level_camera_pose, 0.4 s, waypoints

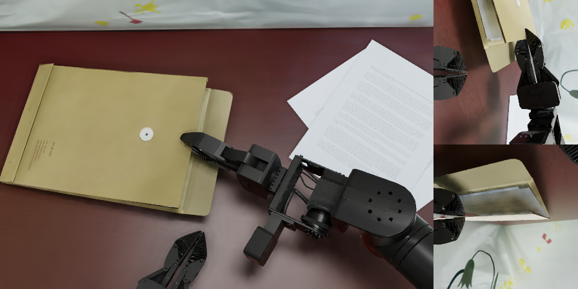R -49 811 272, -85 23 47, -21 -97 11, 2. L -30 875 117, 45 35 82, 88 0 -48, 0. Camera 890, 0 95 31, 100 0 0
R488703318415523547479403511002 L492719279545535582588500452000

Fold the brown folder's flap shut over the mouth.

R488703318416529546470405506000 L497719288545535582588501452000
